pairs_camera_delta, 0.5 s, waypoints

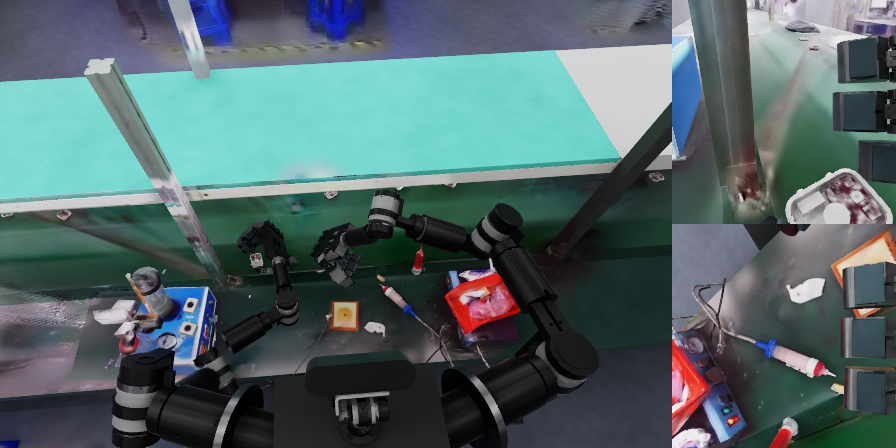R 42 165 1223, 68 67 29, 7 34 -94, 40, tips -112 -65 131, -108 -111 133, -84 -130 132, -60 -147 125. L -296 132 1469, -80 54 27, -53 -84 13, 43, tips -109 59 135, -118 123 129, -83 130 132, -60 149 125. Camera 1380, -1 -55 -84

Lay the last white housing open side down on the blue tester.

R: position x=+0 y=+0 z=+0 grip=-1 thumb thumb_x=+0 thumb_y=+0 thumb_z=+0 index index_x=+1 index_y=+1 index_z=+0 middle middle_x=+0 middle_y=+0 middle_z=+0 ring ring_x=+0 ring_y=+0 ring_z=+0 | L: position x=+108 y=+68 z=-53 rotation rx=+1.7 ry=+6.0 rz=+24.9 grip=-2 thumb thumb_x=+0 thumb_y=+0 thumb_z=+0 index index_x=+0 index_y=+0 index_z=+0 middle middle_x=+0 middle_y=-1 middle_z=+0 ring ring_x=+0 ring_y=+0 ring_z=+0
